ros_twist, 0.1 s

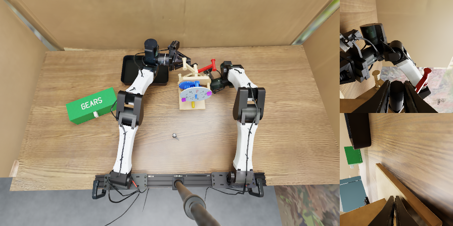R 471 -112 23, -3 86 -50, 4 -50 -86, 0. L 539 -51 188, -10 -99 0, 1 0 100, 18. Camera 33 34 893, 33 1 -94, -1 -100 -1

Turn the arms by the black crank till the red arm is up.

right_twist: {linear: {x: 0.000, y: 0.000, z: 0.000}, angular: {x: 0.00, y: 0.00, z: 0.00}}
right_gripper: {position: 0.000}
left_twist: {linear: {x: 0.000, y: 0.026, z: -0.002}, angular: {x: 0.00, y: 0.00, z: 0.00}}
left_gripper: {position: 0.012}
